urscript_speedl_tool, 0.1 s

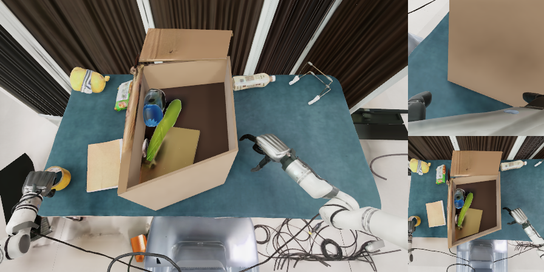R 159 692 249, -76 64 -11, -31 -22 92, 105, tips -22 60 147, -26 155 145, -30 75 86, -44 80 72, -61 76 63. L -601 820 153, 0 100 0, -25 0 97, 7, tips 4 96 117, 26 104 146, 27 75 91, 37 80 75, 56 79 69. Camera 854, 0 91 42, 100 0 0

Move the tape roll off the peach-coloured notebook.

speedl(in_tool([0.000, 0.000, 0.000, 0.00, 0.00, 0.00]), a=5) # right
rq_move(0) # right
set_thumb([0.000, 0.000, 0.000]) # right
set_index([0.000, 0.000, 0.000]) # right
set_middle([0.000, 0.000, 0.000]) # right
set_ring([0.000, 0.000, 0.000]) # right
set_little([0.000, 0.000, 0.000]) # right
speedl(in_tool([0.005, -0.003, -0.005, 0.00, 0.00, 0.00]), a=5) # left
rq_move(151) # left
set_thumb([0.016, -0.038, 0.070]) # left
set_index([-0.005, 0.093, 0.032]) # left
set_middle([0.000, 0.000, 0.000]) # left
set_ring([0.000, 0.000, 0.000]) # left
set_little([0.000, 0.000, 0.000]) # left
